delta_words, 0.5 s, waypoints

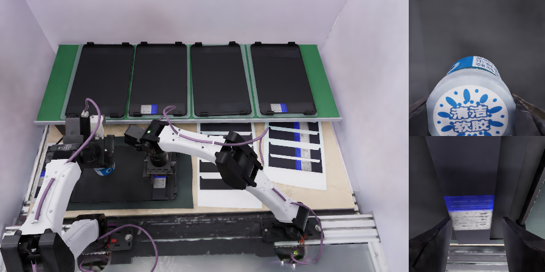R -120 936 359, -1 100 0, 100 1 2, 52. L -309 858 392, -1 87 50, 100 0 3, 67. Camera 963, 3 87 50, 100 -3 0

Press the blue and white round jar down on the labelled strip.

R right 7 down 11 away 4 tipright 1 close 5 L close 6
